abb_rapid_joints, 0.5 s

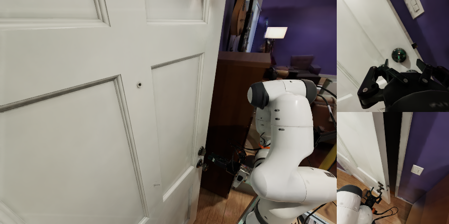R joints -42 32 -13 -165 106 71 20, 364 -73 -78, 95 29 12, 30 -79 -54, 87. Camera 20 498 609, 68 -53 -51, -63 -78 -3
MoveAbsJ [-42.0,31.9,-13.2,-165.5,105.8,70.8,19.7], vmax, fine, tool0;
g_MoveTo 87.1;

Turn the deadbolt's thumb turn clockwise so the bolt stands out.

MoveAbsJ [-41.8,33.1,-13.4,-165.2,105.9,69.7,18.7], vmax, fine, tool0;
g_MoveTo 87.5;
